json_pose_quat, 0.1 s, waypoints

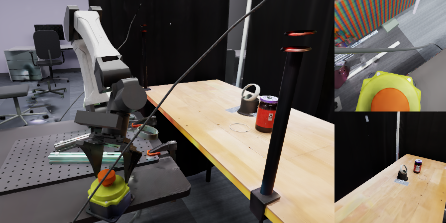R 18 -243 50, -33 -51 -80, -86 51 3, 74. Camera 8 -718 398, 28 89 -37, 95 -30 0
{"arm": {"position": [0.018, -0.243, 0.050], "rotation": [0.283, 0.473, -0.822, 0.147], "gripper": 0.074}}

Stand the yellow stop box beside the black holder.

{"arm": {"position": [0.021, -0.247, 0.051], "rotation": [0.281, 0.473, -0.820, 0.157]}}
